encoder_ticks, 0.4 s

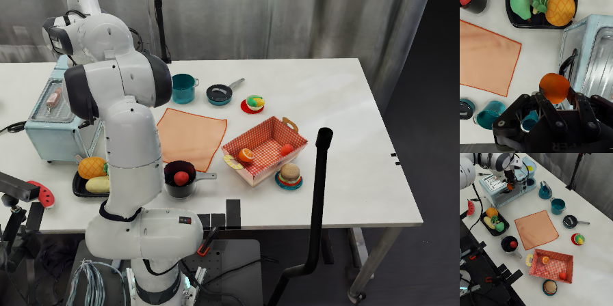R joints 1 23 22 -93 -7 116 23, 630 235 271, 0 4 -100, -2 100 4, 44. Camera -450 -179 1157, 65 -1 -76, -2 -100 0
2061,2309,2296,993,1973,3369,2307,44

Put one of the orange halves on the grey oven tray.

2120,2368,2292,1078,1945,3352,2412,4
